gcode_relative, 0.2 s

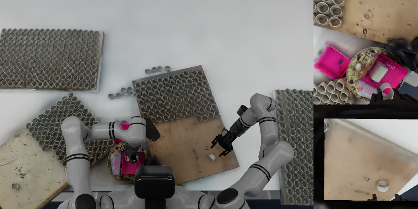R 255 -281 115, -36 41 -84, -76 -65 1, 45. L 218 121 157, -10 19 -98, -89 -46 0, 28. Camera -16 -12 1341, 38 1 -93, -1 -100 -1

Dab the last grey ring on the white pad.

T1 G91 G1 X0.6 Y-4.0 Z-0.7 A0.0 B-1.2 C1.6 S45.1
T2 G91 G1 X0.0 Y0.0 Z0.0 A0.0 B0.0 C0.0 S21.6
